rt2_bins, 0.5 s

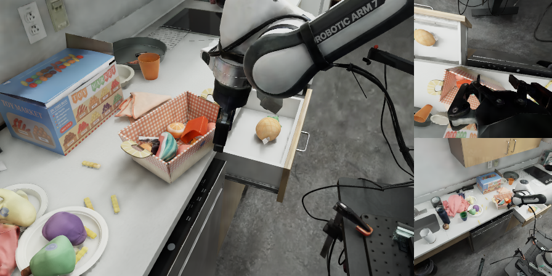R 532 -120 328, 13 -2 -99, 1 100 -2, 81. Camera 446 450 819, 16 -75 -65, -98 -21 0

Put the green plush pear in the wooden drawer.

0 162 175 129 125 126 168 18
